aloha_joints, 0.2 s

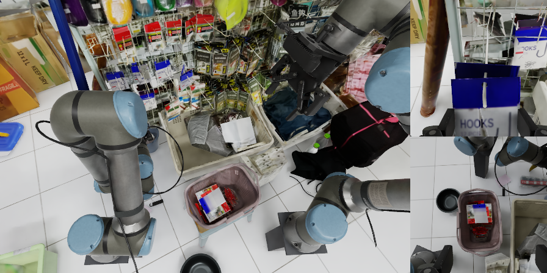R joints -42 -66 -83 -110 112 -62, 232 -175 926, -16 41 -90, 93 37 0, 87. L joints -93 -125 -153 64 111 -13, 453 321 463, 81 31 -50, 35 -94 0, 68. Camera -112 28 1367, 51 -3 -86, -4 -100 1
[-1.625, -2.186, -2.662, 1.115, 1.939, -0.231, 0.78, -0.741, -1.160, -1.447, -1.925, 1.963, -1.089, 1.00]

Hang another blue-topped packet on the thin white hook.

[-1.614, -2.184, -2.646, 1.097, 1.929, -0.224, 0.61, -0.741, -1.160, -1.447, -1.925, 1.963, -1.089, 1.00]
